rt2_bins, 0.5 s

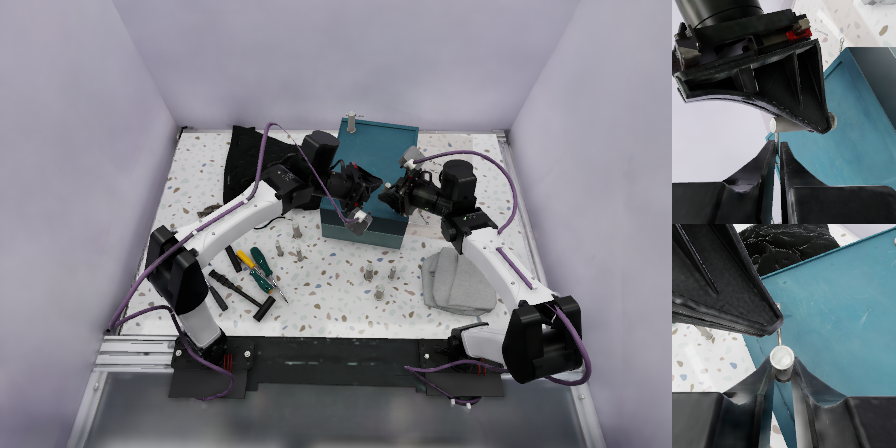R 333 -111 236, 54 81 -25, 83 -56 -3, 13. L 325 -92 281, 9 -90 -43, -31 38 -87, 2. Camera -184 -15 979, 50 2 -87, 2 -100 -1

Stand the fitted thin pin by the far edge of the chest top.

0 128 128 126 127 128 126 255 128 128 128 128 128 128 255
